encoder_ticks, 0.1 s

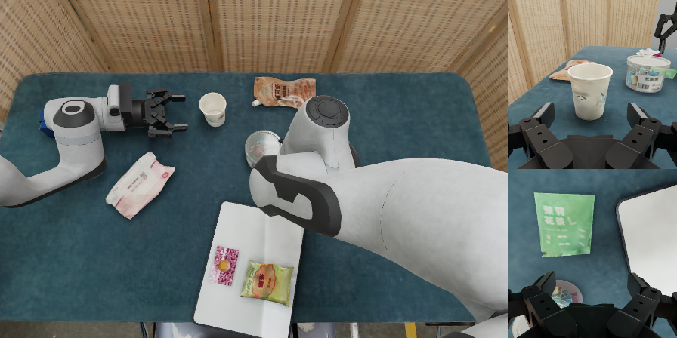R joints -2 16 16 -135 2 152 84, 500 -112 82, 0 10 -99, -88 46 5, 85. L joints 51 79 -54 -86 -28 126 79, 699 161 63, 17 -96 -21, -98 -18 1, 85. Camera 218 -29 865, 37 0 -93, 2 -100 1
2023,2231,2229,512,2076,3775,2999,85,2629,2942,1439,1071,1729,3486,2944,85

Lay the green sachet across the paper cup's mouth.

2085,2281,2137,556,2017,3772,3034,85,2629,2942,1439,1071,1729,3486,2944,85
